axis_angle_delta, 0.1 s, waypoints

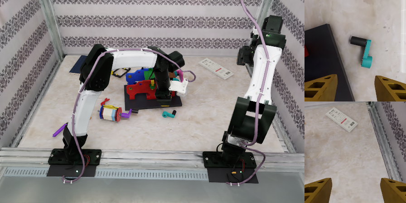R 242 -373 303, 69 -13 -71, -18 -98 0, 56. L 246 -62 94, 8 -19 -98, -98 15 -11, 41. Camera -534 -14 820, 73 2 -69, 2 -100 0

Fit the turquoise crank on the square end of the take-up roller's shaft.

right position: -0.1 -0.1 0.0; rotation: -0.19 0.64 -0.74 0.3
left position: -1.0 1.0 -2.6; rotation: 0.24 0.58 -0.78 9.9; gripper: 4.1
